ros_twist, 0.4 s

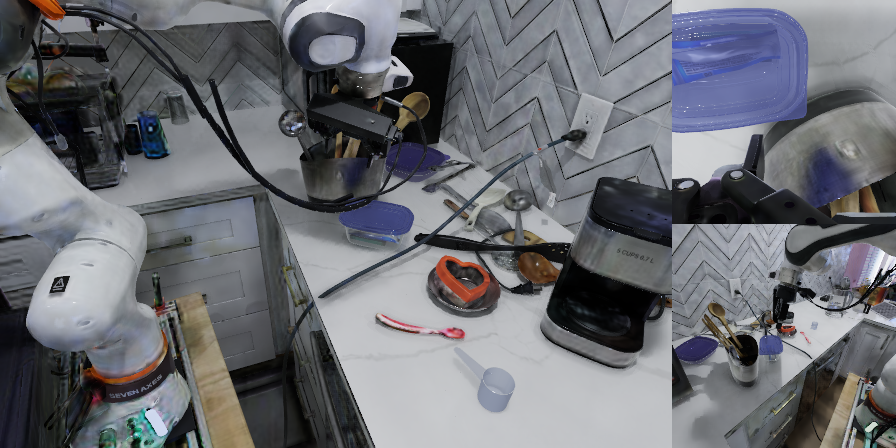R 472 109 205, 4 31 -95, -67 71 20, 88. Camera 107 -559 574, 37 73 -57, 89 -45 -1

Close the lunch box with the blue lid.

twist: {linear: {x: 0.000, y: 0.000, z: 0.000}, angular: {x: 0.00, y: 0.00, z: 0.00}}
gripper: {position: 0.088}
